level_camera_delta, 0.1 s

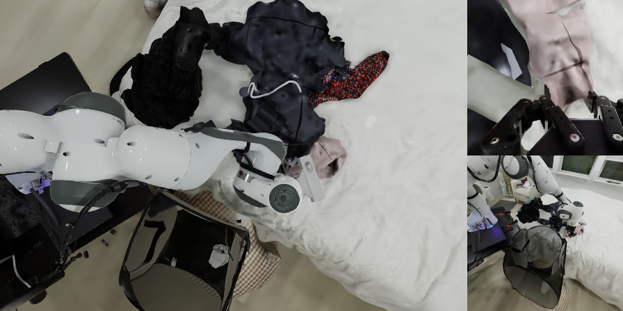R 178 1007 -63, 19 98 5, 31 -1 -95, 48. Camera 1136, 0 100 3, 100 0 0

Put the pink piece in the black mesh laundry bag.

R491423499500500502460
